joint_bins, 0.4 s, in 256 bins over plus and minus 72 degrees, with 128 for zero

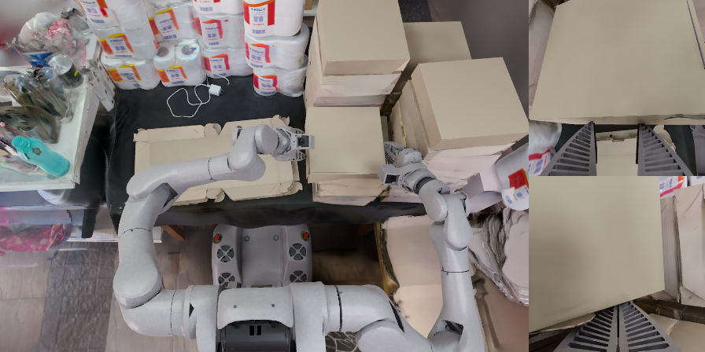R joints -124 -44 45 -130 -22 1 53, 493 -415 311, 79 16 -59, 60 -3 80, 0. L joints 23 19 67 -120 13 80 -64, 500 -151 305, 33 -45 -83, -92 2 -38, 56. Camera -4 -19 1359, 36 0 -93, -3 -100 -1

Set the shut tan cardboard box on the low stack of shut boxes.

128 128 127 128 127 128 127 0 129 128 128 128 129 127 128 119
